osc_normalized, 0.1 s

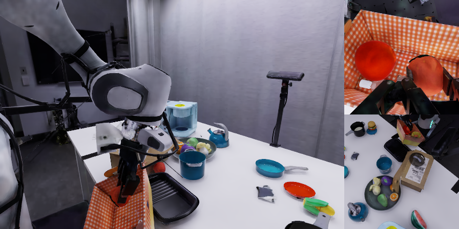R 241 25 126, -30 15 -94, 25 97 7, 42. Camera 105 -411 458, 57 78 -25, 81 -59 -3

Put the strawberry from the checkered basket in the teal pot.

[0.115, 0.020, 0.121, -0.026, -0.027, -0.059, 0.95]
